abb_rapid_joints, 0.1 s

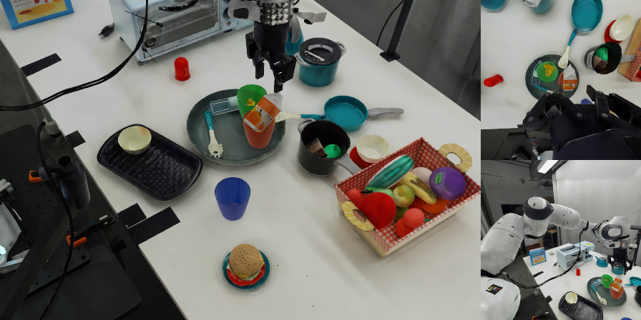R joints 42 50 -63 -93 42 113 148, 661 -87 192, -4 -8 -100, 3 -100 8, 62. Camera 102 -756 982, 37 51 -78, 81 -58 0
MoveAbsJ [42.5,49.8,-63.1,-93.1,42.2,112.8,148.3], vmax, fine, tool0;
g_MoveTo 62.1;

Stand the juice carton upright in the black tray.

MoveAbsJ [41.9,50.3,-62.1,-93.7,43.2,114.2,147.4], vmax, fine, tool0;
